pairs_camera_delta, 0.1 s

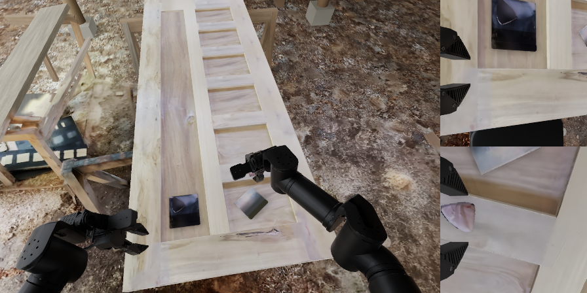R 141 102 1031, -4 29 96, -38 -89 25, 67. L -258 316 789, 37 46 81, 13 84 -53, 36. Camera 943, 0 -55 -84

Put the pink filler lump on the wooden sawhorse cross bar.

R: position x=+2 y=-6 z=-18 rotation rx=+0.1 ry=+0.0 rz=-0.1 grip=+1 | L: position x=+0 y=+0 z=+0 grip=+1
